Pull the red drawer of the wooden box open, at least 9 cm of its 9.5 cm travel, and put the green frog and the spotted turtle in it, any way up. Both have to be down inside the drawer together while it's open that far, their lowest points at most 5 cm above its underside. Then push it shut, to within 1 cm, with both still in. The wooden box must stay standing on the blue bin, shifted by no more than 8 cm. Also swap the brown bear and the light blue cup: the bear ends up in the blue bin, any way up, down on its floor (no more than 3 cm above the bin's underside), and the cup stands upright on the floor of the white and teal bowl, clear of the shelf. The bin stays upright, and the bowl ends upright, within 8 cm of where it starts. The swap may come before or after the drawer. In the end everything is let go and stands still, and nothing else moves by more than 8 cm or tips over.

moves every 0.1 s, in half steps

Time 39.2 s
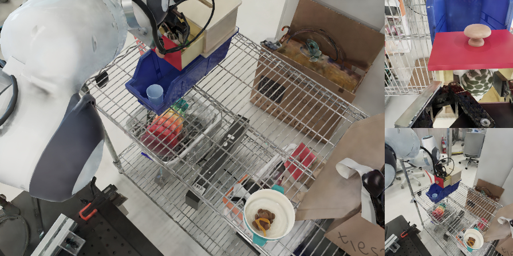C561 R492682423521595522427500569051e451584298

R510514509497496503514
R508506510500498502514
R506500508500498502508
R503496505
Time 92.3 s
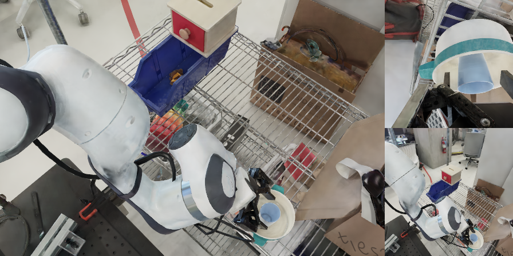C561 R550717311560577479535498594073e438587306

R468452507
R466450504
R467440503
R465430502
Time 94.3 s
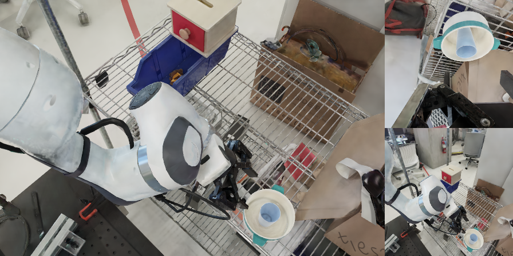C561 R535690315560577479535499594073e422563291

hold
hold
hold
hold
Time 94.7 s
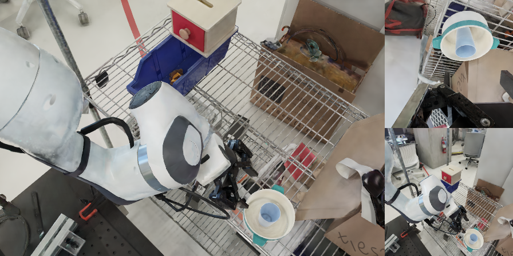C561 R535690315560577479535498593073e422563291

hold
hold
hold
hold
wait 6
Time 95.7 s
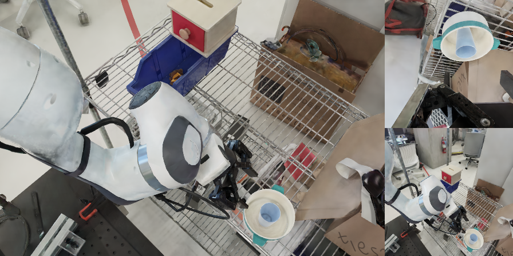C561 R535691315560577478535499593073e422564291

done
